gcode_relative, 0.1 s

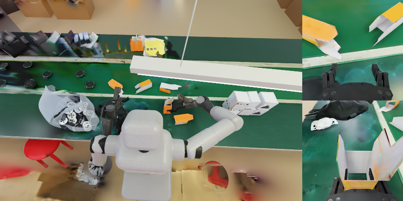R 390 -152 73, -1 91 -41, 100 1 -1, 45. L 466 227 85, 80 -12 -58, -16 -99 -1, 72. Camera -158 -42 1140, 49 3 -87, 5 -100 0

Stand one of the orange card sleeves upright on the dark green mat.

T1 G91 G1 X-0.2 Y1.2 Z-1.1 A0.0 B0.0 C0.0 S40.7
